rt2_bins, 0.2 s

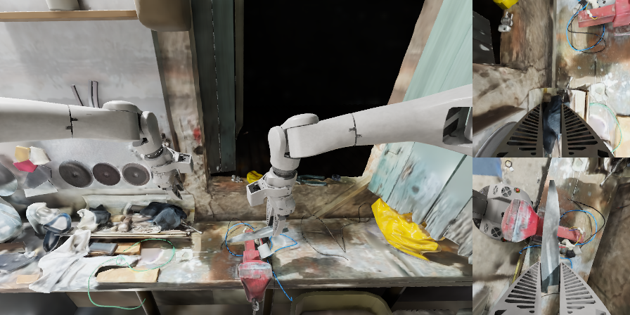R 505 -94 181, 7 1 -100, 96 26 8, 34. L 637 247 228, 35 -7 -93, -94 -3 -35, 33. Base. Camera 57 24 700, 88 0 -48, 0 -100 -1

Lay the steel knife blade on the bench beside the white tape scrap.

0 130 172 128 129 125 119 197 119 156 129 125 135 140 182 128 128 128
